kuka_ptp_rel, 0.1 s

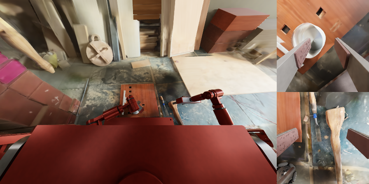R joints 116 -57 -105 -89 43 92 11, 428 -391 218, 24 13 -96, 5 -99 -12, 94. L joints -101 -112 153 -72 4 86 -22, 398 13 180, 16 -15 -98, -68 -73 0, 45. Torso joints 160. Base. Camera 115 2 928, 53 0 -85, 0 -100 0

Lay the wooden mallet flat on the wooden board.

R: PTP_REL {A1 -2.56, A2 0.21, A3 -0.58, A4 1.29, A5 -0.77, A6 -5.42, A7 -1.63}
L: GRIP(45.5)
